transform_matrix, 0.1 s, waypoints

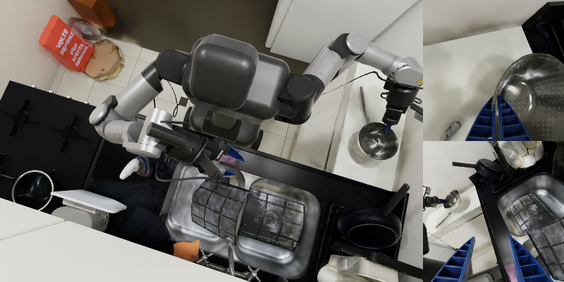R 254 86 341, 2 86 -52, 87 -27 -42, 49. L -113 690 85, 55 34 -76, 83 -35 44, 3. Camera 316 23 1099, -15 -5 -99, -30 95 0
right matrix: 0.501 0.865 0.016 0.254 0.441 -0.271 0.856 0.086 0.745 -0.421 -0.517 0.341; gripper: 0.049
left matrix: 0.116 0.829 0.547 -0.113 0.873 -0.348 0.342 0.690 0.474 0.438 -0.764 0.085; gripper: 0.003

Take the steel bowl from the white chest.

right matrix: 0.500 0.866 0.014 0.254 0.443 -0.270 0.855 0.086 0.744 -0.421 -0.519 0.342; gripper: 0.050
left matrix: 0.322 0.649 0.689 -0.001 0.870 -0.490 0.055 0.621 0.373 0.582 -0.723 0.054; gripper: 0.000
